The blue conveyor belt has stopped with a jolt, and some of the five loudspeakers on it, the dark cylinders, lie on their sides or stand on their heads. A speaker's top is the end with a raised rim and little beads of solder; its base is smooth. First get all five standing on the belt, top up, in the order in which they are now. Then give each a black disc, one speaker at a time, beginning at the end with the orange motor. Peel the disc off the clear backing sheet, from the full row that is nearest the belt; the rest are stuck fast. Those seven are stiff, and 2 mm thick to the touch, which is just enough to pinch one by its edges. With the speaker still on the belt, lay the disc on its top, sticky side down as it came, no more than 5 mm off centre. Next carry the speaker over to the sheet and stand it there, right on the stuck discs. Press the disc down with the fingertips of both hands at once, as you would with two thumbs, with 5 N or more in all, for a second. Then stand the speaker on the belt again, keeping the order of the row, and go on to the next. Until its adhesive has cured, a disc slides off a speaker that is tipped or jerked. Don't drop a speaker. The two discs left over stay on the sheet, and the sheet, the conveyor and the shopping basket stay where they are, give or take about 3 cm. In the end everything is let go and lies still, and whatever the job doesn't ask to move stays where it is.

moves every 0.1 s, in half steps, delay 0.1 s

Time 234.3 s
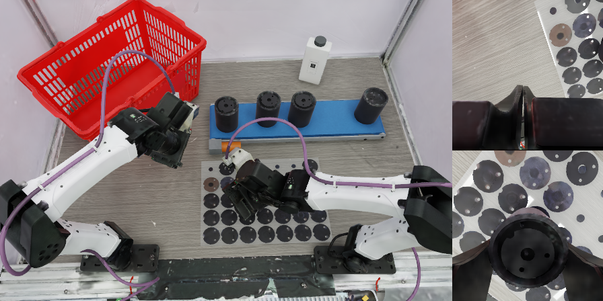C561 R510718336458579546572498570072 L463697353512592539593503464000

hold
R502500501500498500516
R502500501500498500516
R503500499500498500514
R501500498
hold
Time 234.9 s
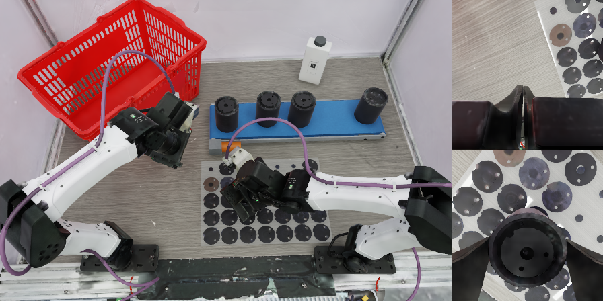C561 R510718336458578546572497570087 L463697353512592539593503464000

hold
hold
R504486493497498497500
R510468491496500494500
R504422489492498497500
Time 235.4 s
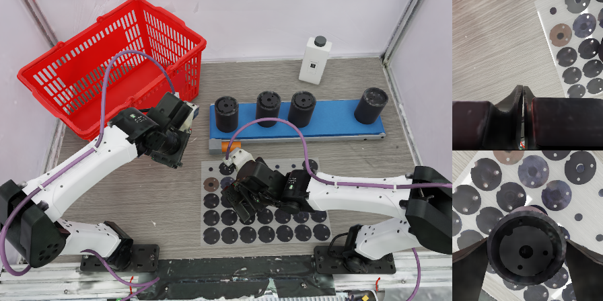C561 R511718336460579545571496570087 L463697353512592539593503464000

R491374490492498504500
R477370499481512525500 L532498500499500485500
R480398497468526540500 L563496500500498470500
R497454497451540545470 L614494488495496447500
R499484496442548548470 L652492475490496429500
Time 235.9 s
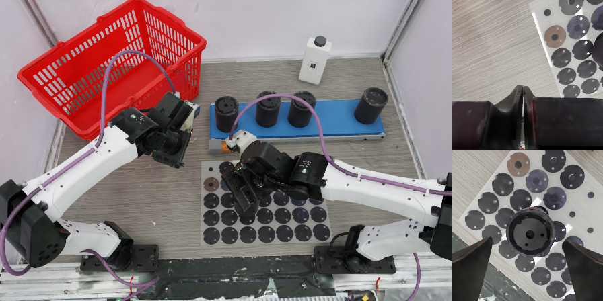C561 R511701336455578543575508566083 L467697353517591538594498465000

R494486494440548552460 L675492458481494418500
R495486490442548554473 L681494445473492413500
R489488494449544552460 L667504449473488423500
R485488501458540549472 L654514457478486435500
R483500501471528535474 L610534468481488464500
